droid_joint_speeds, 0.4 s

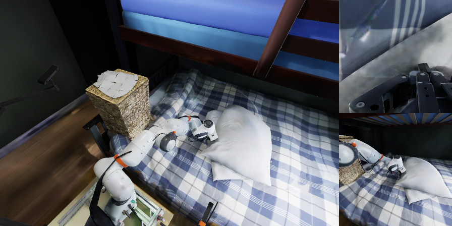R joints -7 70 -17 -62 39 154 43, 817 -258 66, 44 -5 -90, 89 11 43, 1. Camera -107 -417 1258, 58 38 -72, 56 -83 0

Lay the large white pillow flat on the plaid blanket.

[-0.05, 0.05, 0.05, 0.06, 0.03, 0.09, -0.06, 1.00]
